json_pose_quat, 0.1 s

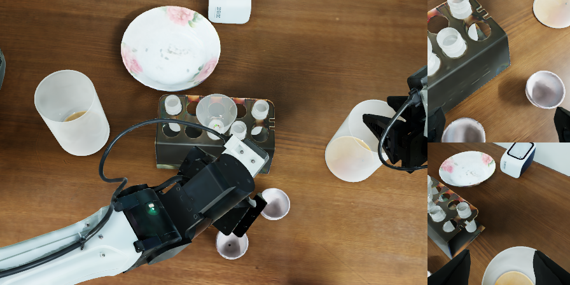R 319 -272 229, 67 55 -50, 61 -79 -4, 48. L 236 -57 135, 52 -44 -73, -64 -77 1, 86. Camera 4 3 856, 38 -4 -92, 1 -100 4
{"right": {"position": [0.319, -0.272, 0.229], "rotation": [0.180, -0.822, -0.270, -0.468], "gripper": 0.048}, "left": {"position": [0.236, -0.057, 0.135], "rotation": [0.127, 0.877, -0.313, 0.342], "gripper": 0.086}}

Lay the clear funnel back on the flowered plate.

{"right": {"gripper": 0.049}, "left": {"position": [0.274, -0.015, 0.173], "rotation": [0.125, 0.866, -0.287, 0.389], "gripper": 0.092}}
